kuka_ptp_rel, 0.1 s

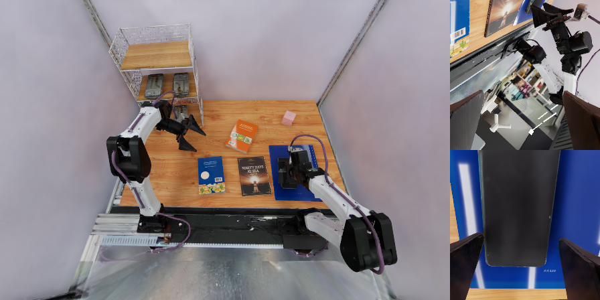R joints 11 62 27 -29 8 8, 216 -294 42, 49 -7 -87, -1 -100 8, 83. L joints -2 110 94 -78 57 -23, 318 143 209, -7 -84 -54, 42 -52 74, 83. Camera -114 11 864, 51 2 -86, 2 -100 -1

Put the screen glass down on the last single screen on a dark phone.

R: PTP_REL {A1 -0.10, A2 -0.17, A3 0.08, A4 -0.17, A5 -0.02, A6 -0.08}
R: GRIP(84.0)
L: GRIP(84.0)
